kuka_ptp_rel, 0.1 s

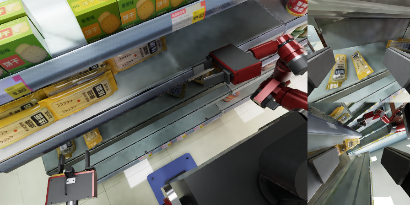R joints 145 -84 59 120 70 -69 28, 311 -90 687, 14 98 -15, -87 19 45, 69. L joints 107 26 -48 -115 95 39 -134, 329 398 482, 94 -33 -10, -33 -94 -4, 78. Camera 103 194 1173, 37 -20 -91, -48 -88 0

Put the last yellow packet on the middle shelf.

R: PTP_REL {A1 0.29, A2 0.01, A3 -0.13, A4 -1.01, A5 -0.23, A6 0.43, A7 -0.40}
R: GRIP(70.1)
L: GRIP(77.9)
